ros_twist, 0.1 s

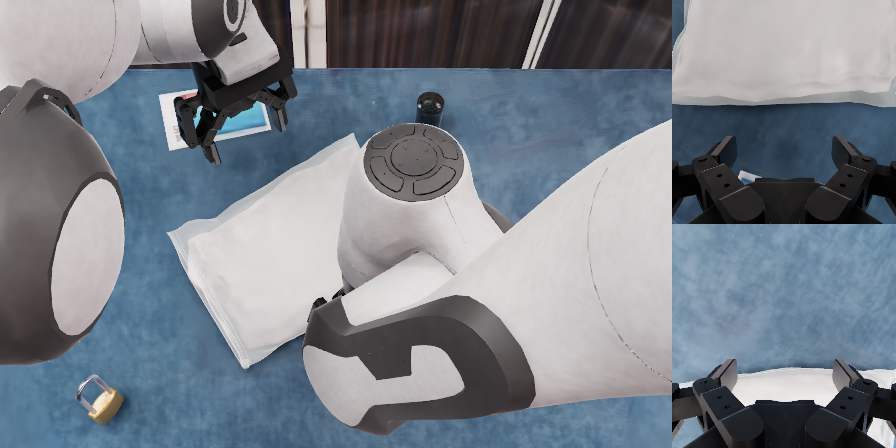R 383 -55 75, 8 5 -100, -50 86 0, 85. L 613 83 74, -18 -10 -98, -51 86 1, 85. Camera 81 -6 817, 48 -2 -88, -4 -100 0

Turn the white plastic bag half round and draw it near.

right_twist: {linear: {x: 0.001, y: 0.009, z: -0.109}, angular: {x: 0.00, y: 0.00, z: 0.00}}
right_gripper: {position: 0.085}
left_twist: {linear: {x: -0.005, y: -0.006, z: -0.116}, angular: {x: 0.00, y: 0.00, z: 0.00}}
left_gripper: {position: 0.085}
